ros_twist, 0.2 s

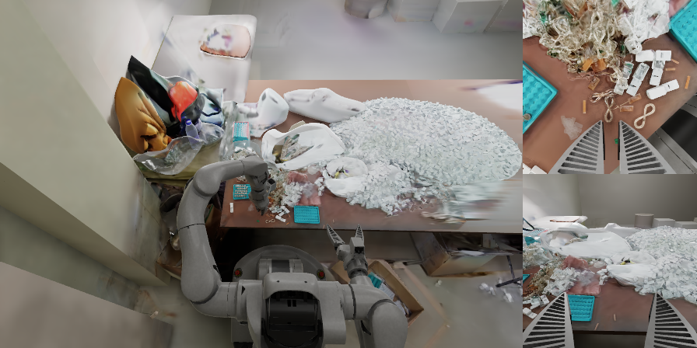R 349 -260 198, 92 0 -39, 0 -100 -1, 119. L 500 100 42, 0 -1 -100, -72 -70 1, 21. Camera -131 50 1296, 57 3 -82, 2 -100 -3

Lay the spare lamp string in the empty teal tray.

right_twist: {linear: {x: 0.000, y: 0.000, z: 0.000}, angular: {x: 0.00, y: 0.00, z: 0.00}}
right_gripper: {position: 0.119}
left_twist: {linear: {x: 0.025, y: -0.010, z: -0.041}, angular: {x: 0.02, y: 0.02, z: -0.22}}
left_gripper: {position: 0.021}
